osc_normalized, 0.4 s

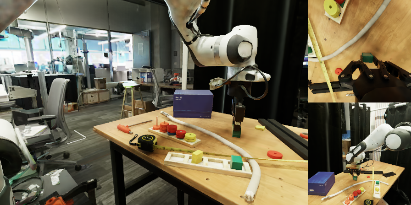R 712 7 39, -2 1 -100, 83 55 -1, 40. Camera 78 -301 271, 61 76 -21, 78 -63 -2

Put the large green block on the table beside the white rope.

[0.001, -0.005, -0.002, 0.000, 0.000, 0.000, 1.00]
